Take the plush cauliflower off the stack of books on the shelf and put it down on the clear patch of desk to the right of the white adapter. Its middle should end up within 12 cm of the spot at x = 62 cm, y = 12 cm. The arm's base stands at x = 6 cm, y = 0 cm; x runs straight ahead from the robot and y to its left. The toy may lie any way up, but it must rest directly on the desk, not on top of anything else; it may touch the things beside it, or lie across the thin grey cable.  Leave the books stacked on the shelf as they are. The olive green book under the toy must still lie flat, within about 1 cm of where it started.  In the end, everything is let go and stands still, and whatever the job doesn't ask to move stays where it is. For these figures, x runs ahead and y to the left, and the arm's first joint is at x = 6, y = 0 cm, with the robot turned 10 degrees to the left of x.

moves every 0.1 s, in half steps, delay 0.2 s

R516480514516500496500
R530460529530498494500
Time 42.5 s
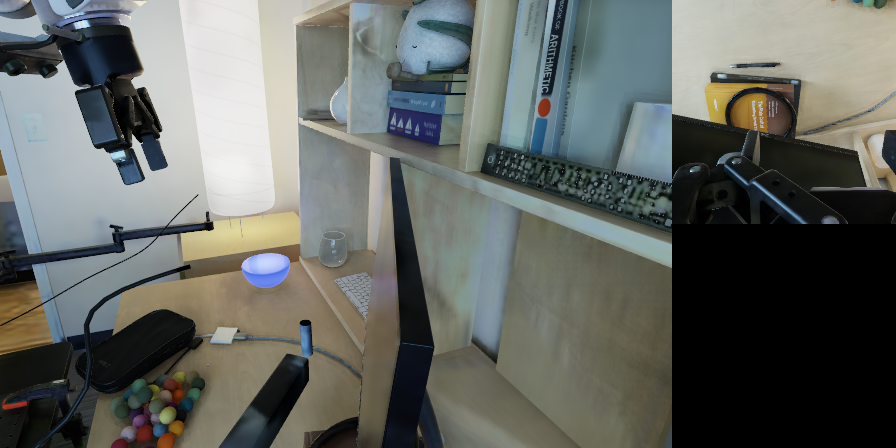C521 R441537375523597498489505599089e308474349

R546442542545496491500
R555432546551494490500
R561430550554492491500
R564432553552492492500
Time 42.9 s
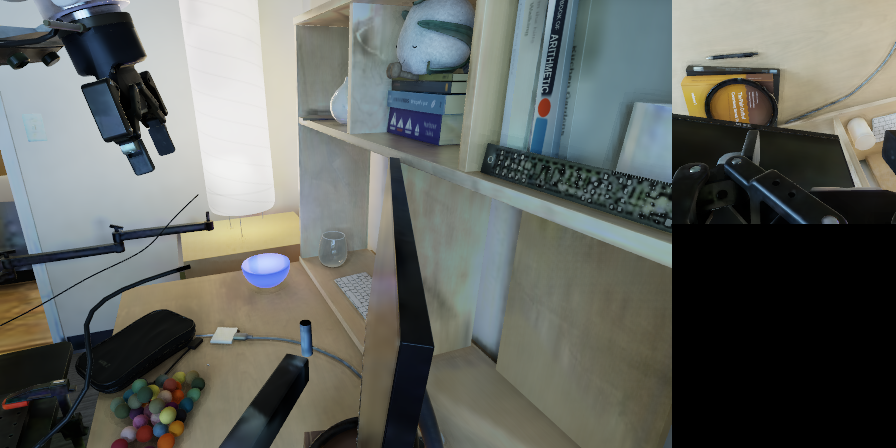C521 R444532379526596512490491599089e309474347

R568432555551492490500
R573432557551492490500
R577432560552494487500
R582432562551496486500
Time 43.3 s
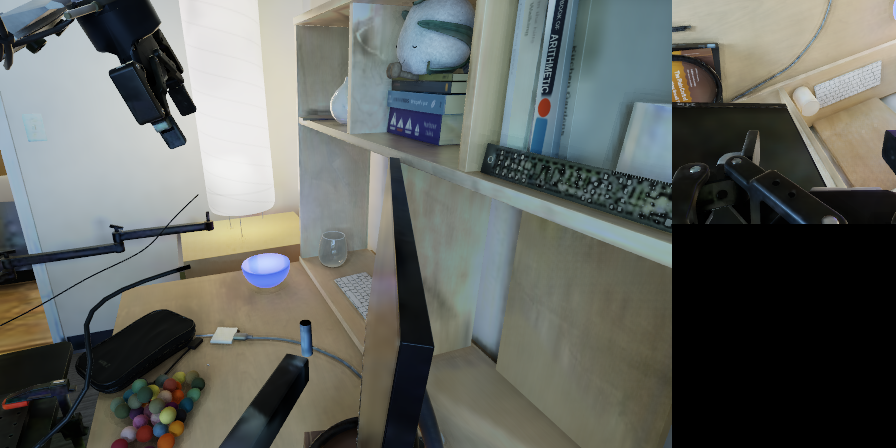C521 R452522387529588538486465593089e314473343

R584436561546500484500
R585440558541502484500
R574448550532504484500
R575452547530506483500
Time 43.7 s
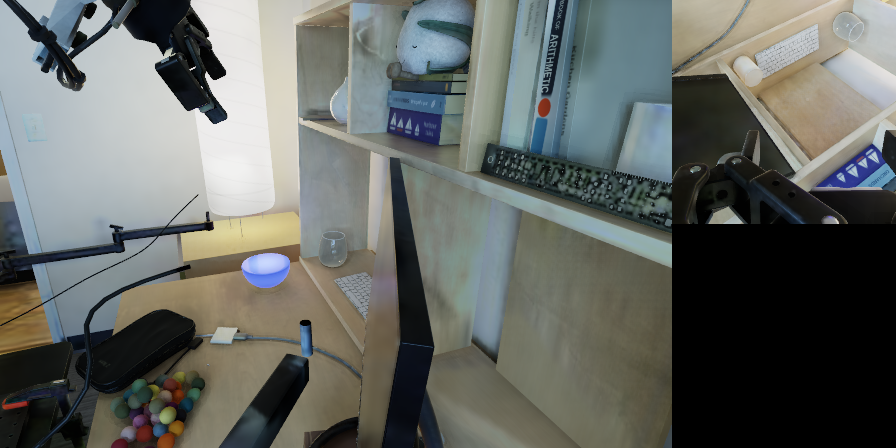C521 R462513396534573559483443580089e321471340

R576452549529508481500
R575452547529510481500
R580454547526512480500
R582456548525514479500
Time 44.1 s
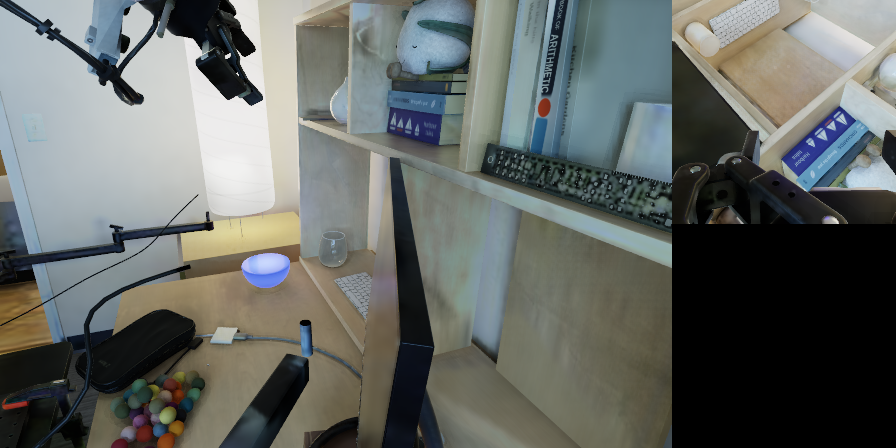C521 R472506404542559569481432571089e327470340

R585456549523514479500
R586458551522516478500
R589458549521518479500
R586460546519518479500
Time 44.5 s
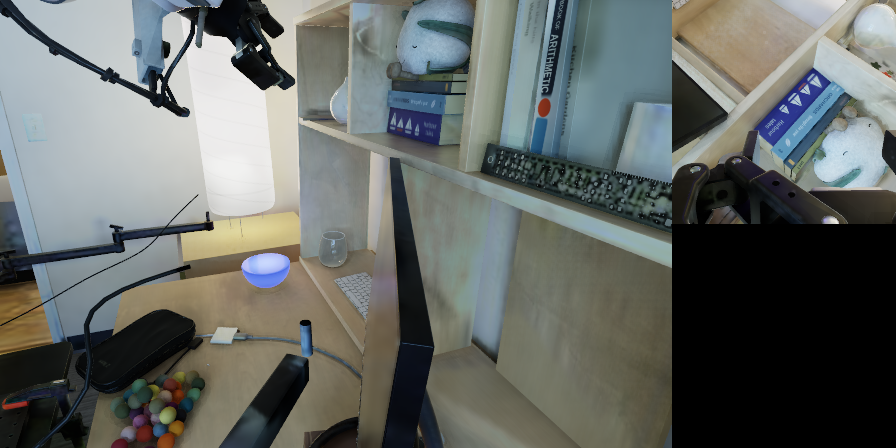C521 R482500412552545573479424562089e333469342

R568468533514512484500
R561470528511510486500
R555472521511510486500
R552472519509510487500
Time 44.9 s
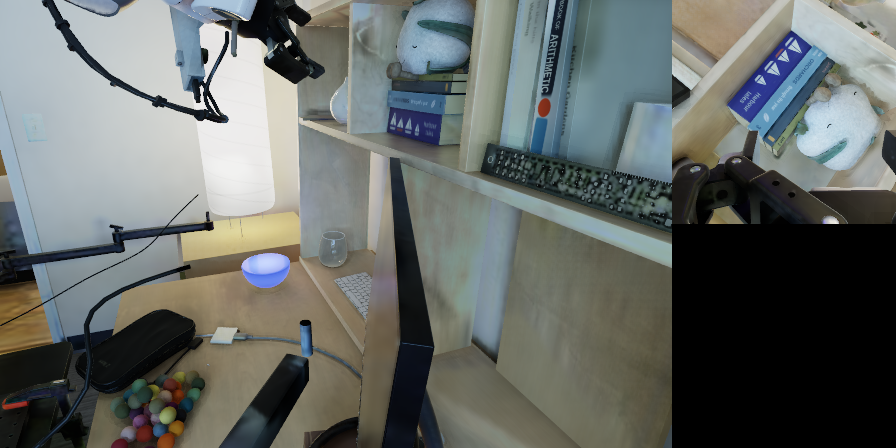C521 R492496419560533573477420556089e341469347

R547476519507510487500
R541478515506508490500
R536480513504508491500
R531482509504506491500
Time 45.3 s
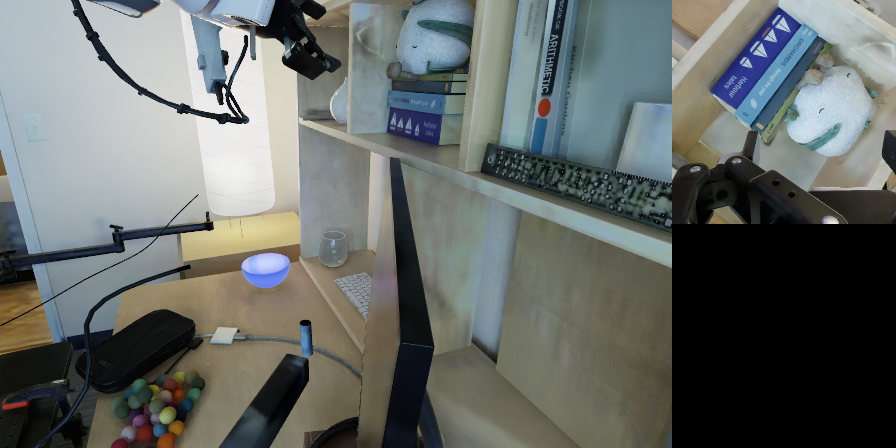C521 R498493422564526572476418552089e345469351

R529484508504506491500
R529484508503506492500
R526484507503506492500
R521486505502504495500
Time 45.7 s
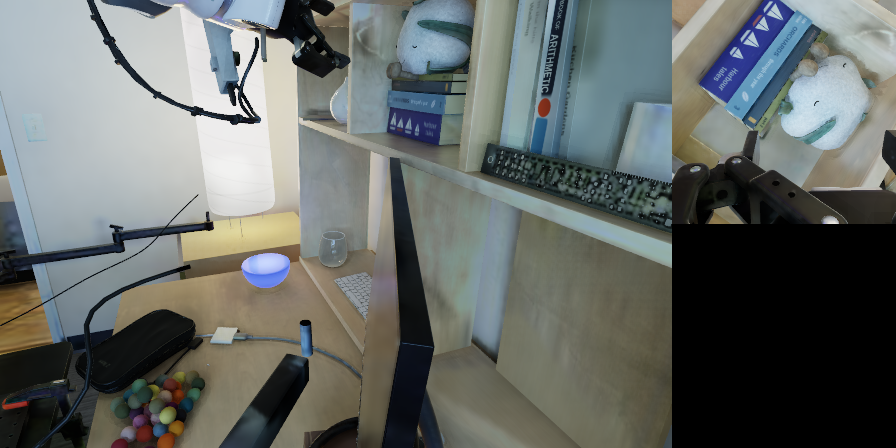C521 R501492424567523571475417550089e347469354

R517488503502504495500
R513490500
R510490497
R510492497
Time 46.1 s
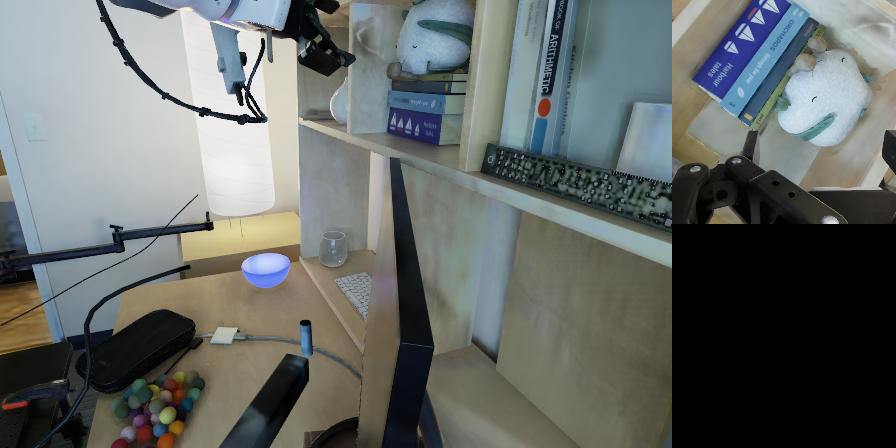C521 R503491425568521571474417549089e349469355

R508492498
R508494498
R504496500
hold
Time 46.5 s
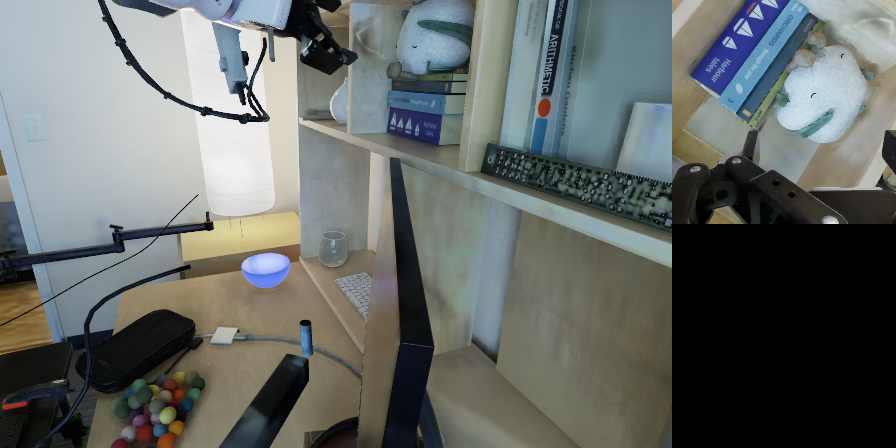C521 R504490425568520570474417549089e349469356

hold
hold
hold
hold
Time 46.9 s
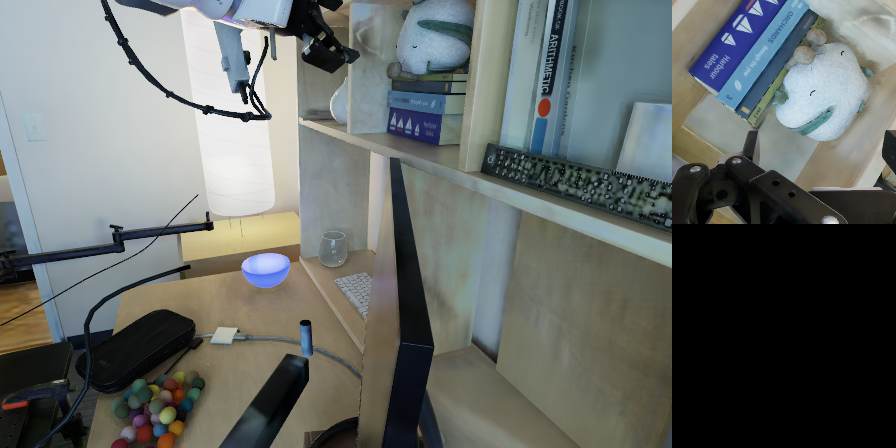C521 R504490425569520570473417550089e350469356

R530504505502502495460
R557508512504504491460
R580514516505506488460
R595518524506506486460
R603518527505506484460
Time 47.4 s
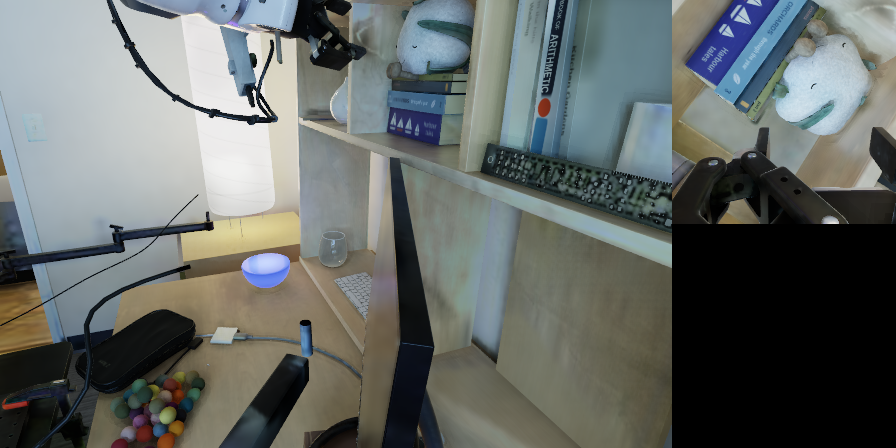C521 R508490425571516569472417548070e352469359

R601514523505506484460
R580508516503504487460
R571504512504502489465
R560500508504502491475
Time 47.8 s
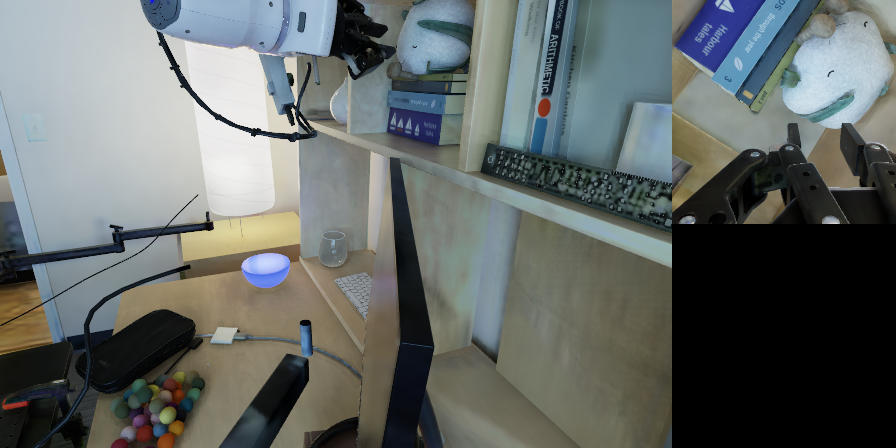C521 R520494429575509566469418547030e361472369

R552496505504500491485
R547498504504500491495
R540500504505500493500
R535500503504500494500
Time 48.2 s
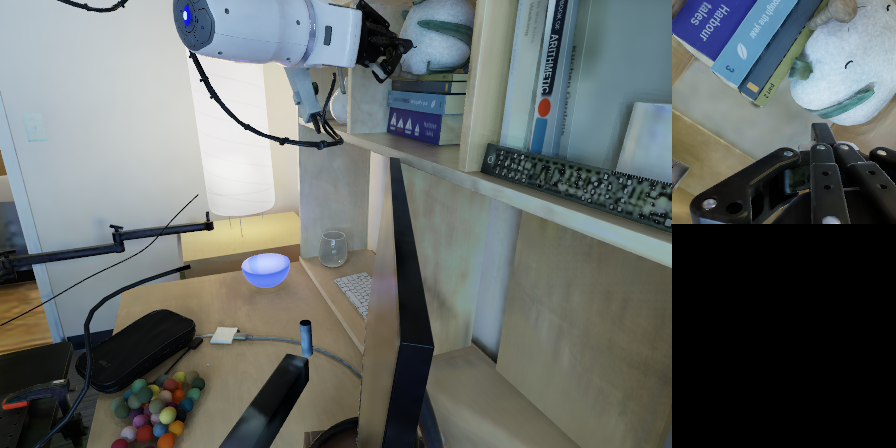C521 R528495431576505564466418547000e367476375

R530500503504500494500
R527498500504498494500
R527498500504498494500
R526498498
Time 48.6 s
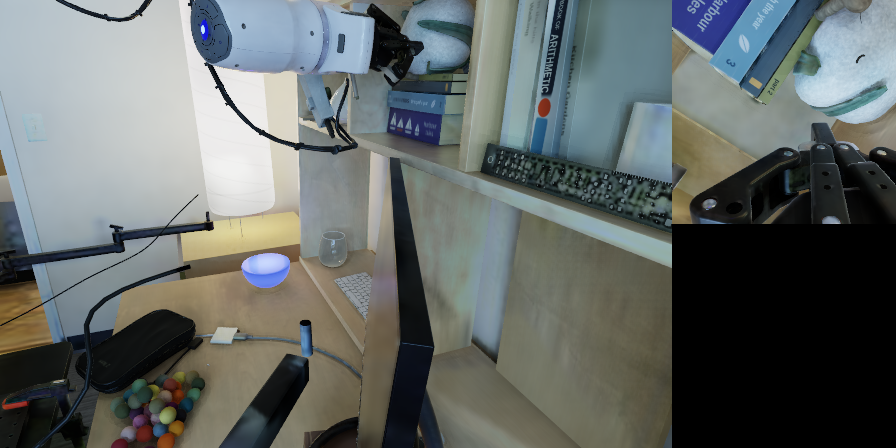C521 R532495432577503563465419546000e371478378

R519498497
R513498496
R509498496
R506496495
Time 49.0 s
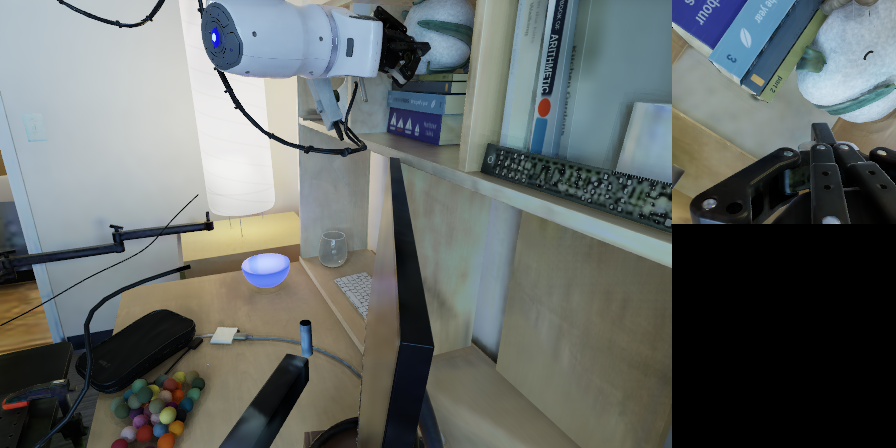C521 R535495432578501563464419546000e373479379

R504496496
R504496494
R504498494
hold
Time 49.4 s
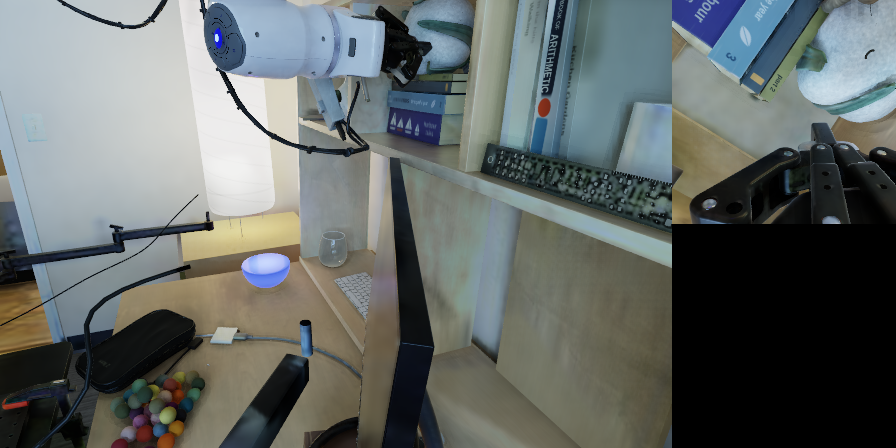C521 R535495432577501563463419546000e373480379

hold
R498502505
R496502506
R497500504
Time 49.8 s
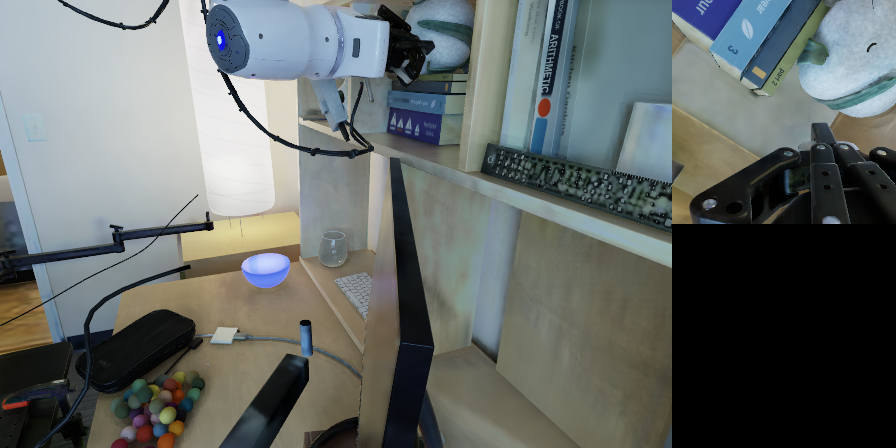C521 R536495431577500564462419545000e374480379

hold
hold
hold
hold
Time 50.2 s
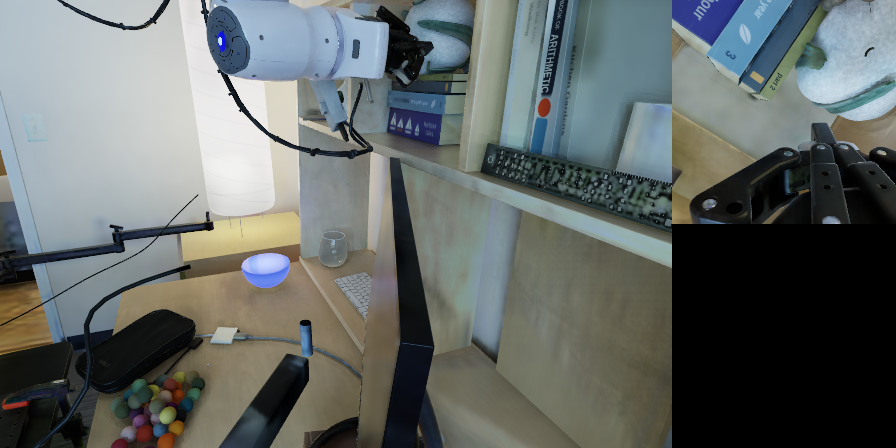C521 R536495432577500564462419545000e374480379

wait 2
R521500514
R542500526
R566502538
R581508545
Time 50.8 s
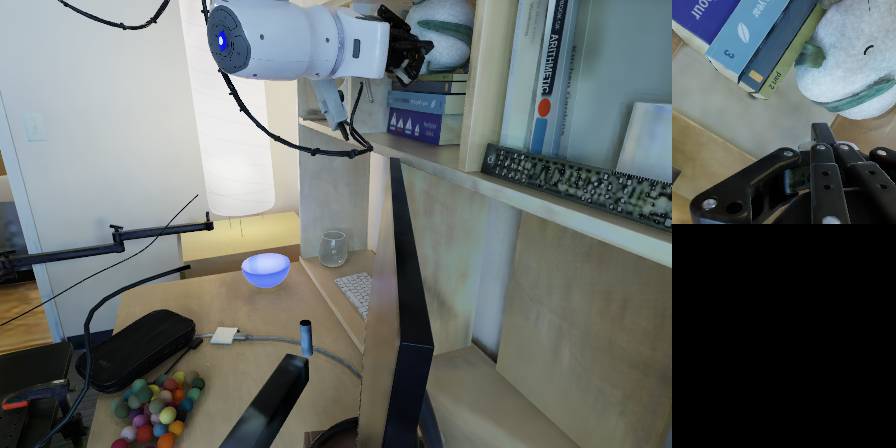C521 R536494432576499564462419544000e375481380

R589512549
R593512552
R571510538494502501500
R568506538496504500500
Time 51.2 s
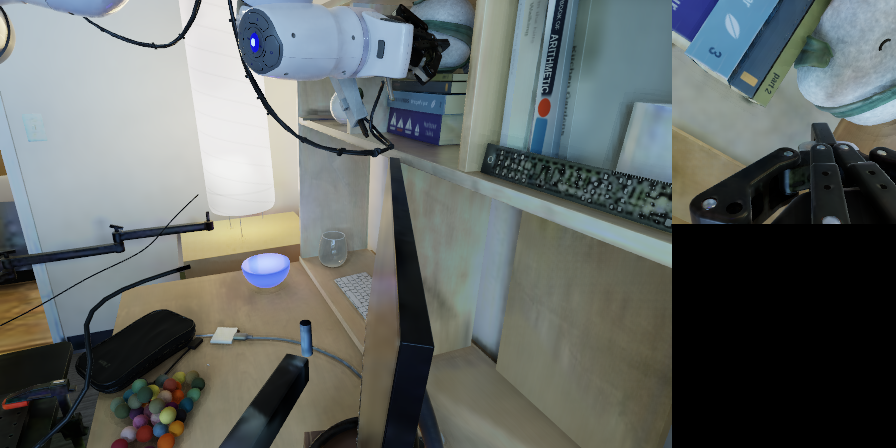C521 R545494438576498565462418542000e382487384

R560502535
R557498534
R543500528
R539502525
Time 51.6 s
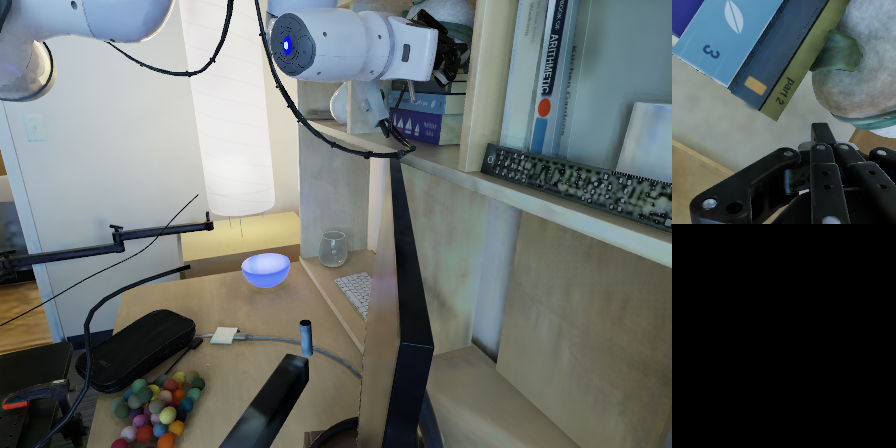C521 R553495442577499564463417543000e391497388

R534502523
R531500522
R529502521495500498500
R524502521495500498500
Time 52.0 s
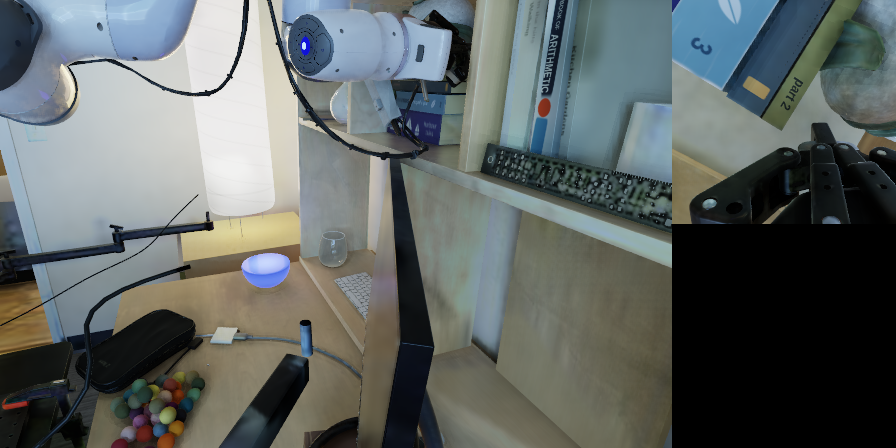C521 R558495445577499564464417543000e396504390

R524502521495500498500
R522502522495502498500
R518502522495502498500
R513504521494502496500
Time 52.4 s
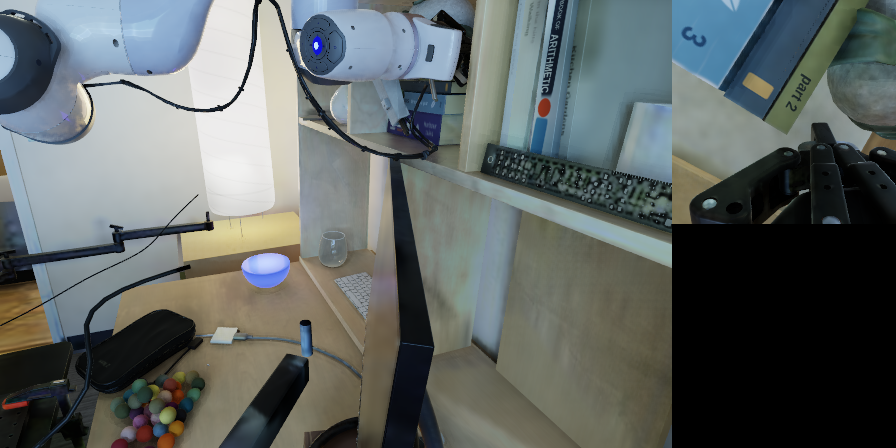C521 R561495446577499564464417542000e401510390

R507504519492500497500
R503504514492500497500
R502502513493500499500
R499502512495500498500
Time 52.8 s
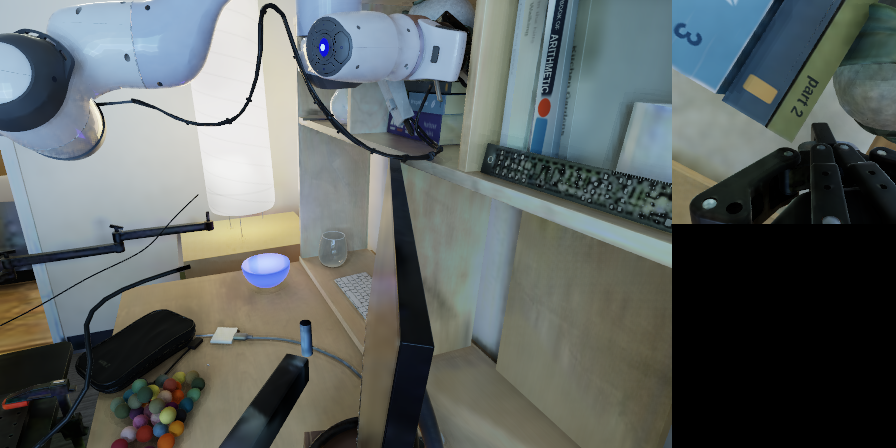C521 R563495447577499564463417542000e404515389

R499502512
R500504509
R500504504
hold
